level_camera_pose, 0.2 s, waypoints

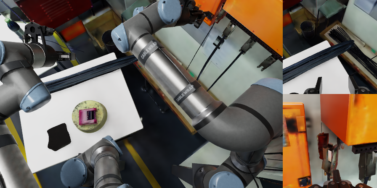R 255 549 575, 90 28 33, 35 -1 -94, 0. L -321 573 395, 17 82 55, 98 -11 -13, 46. Camera 1071, -3 93 36, 100 4 0
R564637394590528533535499406000 L420643349517582555598489487046

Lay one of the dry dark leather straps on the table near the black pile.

R564637394590528533535500406000 L431652374536574557593472478045
